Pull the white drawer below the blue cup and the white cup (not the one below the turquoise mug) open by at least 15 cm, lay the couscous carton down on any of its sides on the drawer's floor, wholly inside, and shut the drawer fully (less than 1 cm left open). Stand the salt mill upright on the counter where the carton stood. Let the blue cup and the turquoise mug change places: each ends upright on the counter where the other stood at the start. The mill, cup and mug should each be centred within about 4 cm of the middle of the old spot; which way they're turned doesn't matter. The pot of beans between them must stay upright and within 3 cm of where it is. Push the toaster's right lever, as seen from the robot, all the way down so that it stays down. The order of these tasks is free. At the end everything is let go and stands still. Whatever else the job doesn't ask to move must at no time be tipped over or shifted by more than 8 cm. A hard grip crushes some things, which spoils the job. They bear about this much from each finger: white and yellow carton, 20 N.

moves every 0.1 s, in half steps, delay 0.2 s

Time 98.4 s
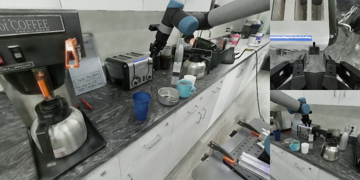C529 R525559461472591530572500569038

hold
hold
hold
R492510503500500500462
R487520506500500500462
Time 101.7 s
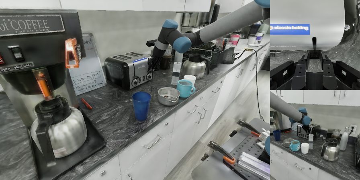C529 R523579463472592529572500569038

R497474499502500499535
R499484498500500500523
R498490501500500500511
R498490501
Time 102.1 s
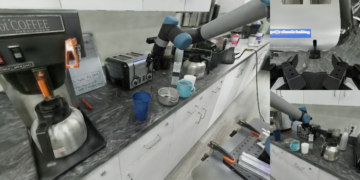C529 R523576463472592529572500569084

R498490501
R499492498
R499494498
hold
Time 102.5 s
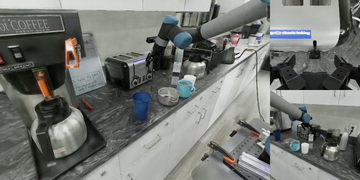C529 R523575463472592529572500569085

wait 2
R511478488
R543428458
R583374414
R609348380
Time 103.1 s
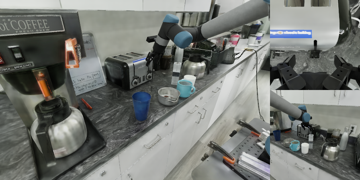C529 R525571461472592529572500569085

R606364372
R577410404
R538462451
R513494487
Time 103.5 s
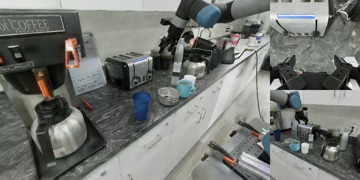C529 R542546440472591529572500569085

R502506499
R503506501
R502506499
R502506499
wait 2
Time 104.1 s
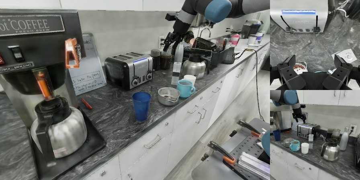C529 R544545438472592529572500569085

hold
hold
hold
hold
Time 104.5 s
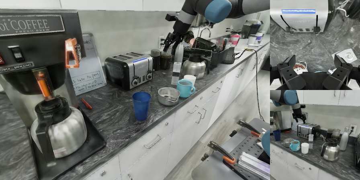C529 R544545438472592529572500569085

hold
hold
hold
hold
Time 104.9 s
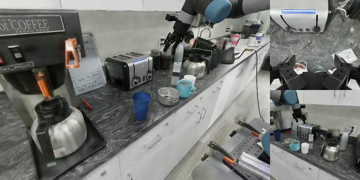C529 R544545438472592529572500569085

hold
hold
hold
hold
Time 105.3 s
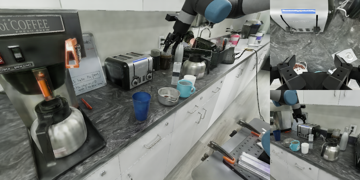C529 R544546438472592529572500569085

done
